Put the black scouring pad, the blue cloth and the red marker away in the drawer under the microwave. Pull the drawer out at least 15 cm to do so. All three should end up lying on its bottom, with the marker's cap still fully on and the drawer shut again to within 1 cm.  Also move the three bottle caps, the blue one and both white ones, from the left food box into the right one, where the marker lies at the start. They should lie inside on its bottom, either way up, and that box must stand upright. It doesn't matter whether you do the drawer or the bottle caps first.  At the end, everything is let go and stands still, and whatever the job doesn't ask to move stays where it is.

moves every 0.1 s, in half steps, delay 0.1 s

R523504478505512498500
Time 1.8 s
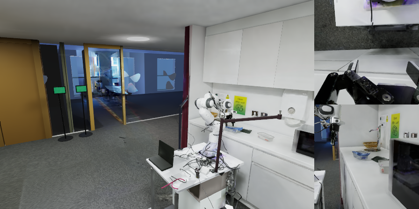C512 R722682737501596471454526585087e625594689

R547508455508522498500
R586518417516542495500
R616526388520556493500
R633536368523564492500
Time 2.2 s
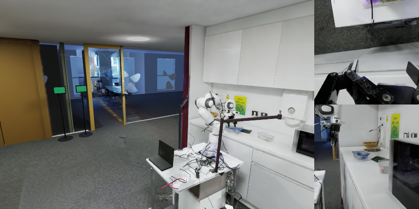C512 R731683728499598478468520593087e627592692

R638542359523570492500
R638552359523572492500
R640554360522572494500
R634558366525568491500
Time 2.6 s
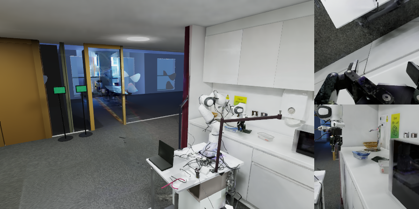C512 R750690707500600493503507600087e638587697

R629560372532564488500
R620564383542556482500
R612564386548548474500
R606568385551544469500
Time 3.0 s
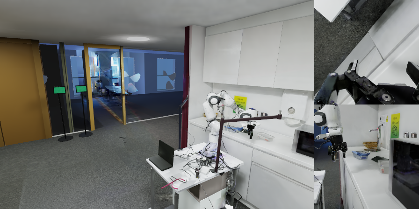C512 R767700690510598514533483593087e655583698

R598566391548540467500
R577550417532528474500
R573550424526524478500
R565536444518516483500
